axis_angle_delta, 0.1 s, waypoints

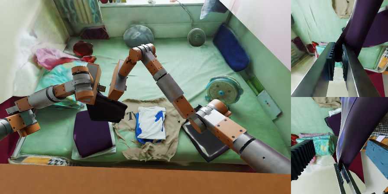R 498 190 476, 14 49 -86, -99 4 -14, 76. L 498 267 482, 46 21 -86, -89 13 -45, 9. Base. Camera 61 0 1009, 61 2 -79, 3 -100 -1

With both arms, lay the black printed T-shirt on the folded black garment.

right position: 0.2 0.6 -1.6; rotation: -0.44 -0.88 0.21 0.4
left position: 0.1 0.0 0.0; rotation: -0.91 -0.05 0.42 0.2; gripper: 0.0
base: 0.0 0.0 0.0
